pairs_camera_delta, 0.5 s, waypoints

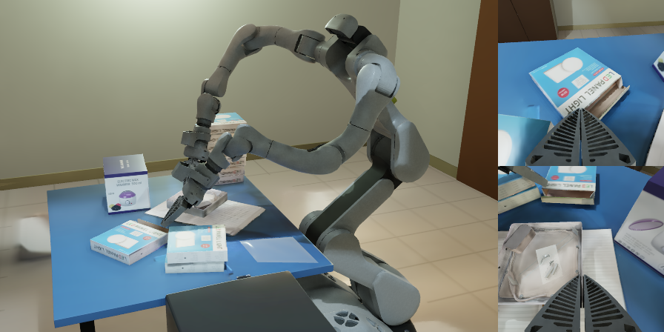R -236 80 2117, -24 96 -11, -87 -16 47, 2. L -278 189 1832, -64 75 13, -22 -35 91, 0. Camera 872, 0 -94 -34

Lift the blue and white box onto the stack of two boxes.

R: position x=+0 y=+0 z=+0 grip=-2 | L: position x=-67 y=+6 z=-22 rotation rx=-1.1 ry=+5.6 rz=+6.1
